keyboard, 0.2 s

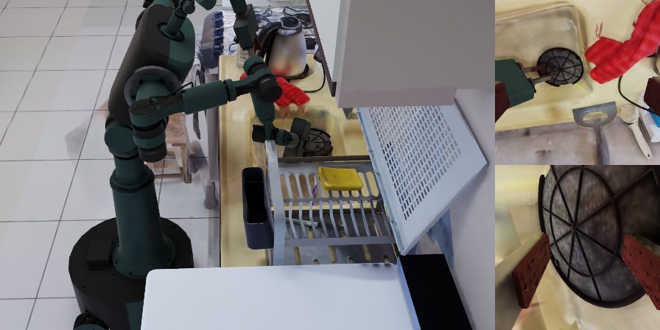R 201 1324 1688, 34 64 69, -27 77 -58, 45. L 28 1042 1822, 30 95 -3, 13 -1 99, 86. Base. Head 20 49. Camera 1270, 0 64 77, 100 0 0

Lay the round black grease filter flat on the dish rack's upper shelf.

R> d4 w5
